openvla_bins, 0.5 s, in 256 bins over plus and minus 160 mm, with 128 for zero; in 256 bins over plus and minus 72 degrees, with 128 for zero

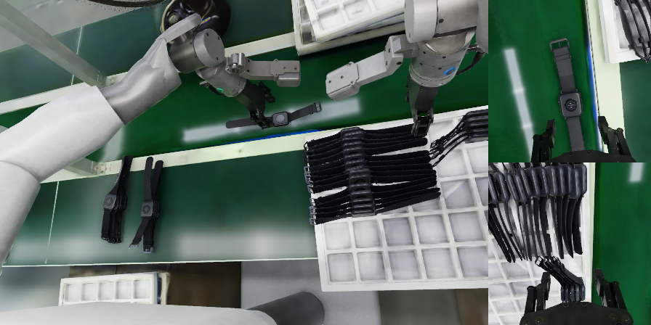R 297 -86 563, 33 30 90, 1 -95 31, 57. L 61 -119 753, 56 27 78, -5 95 -30, 57. Camera 720, -34 -30 -89

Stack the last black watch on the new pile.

129 128 127 128 128 128 202 132 125 129 127 127 125 206
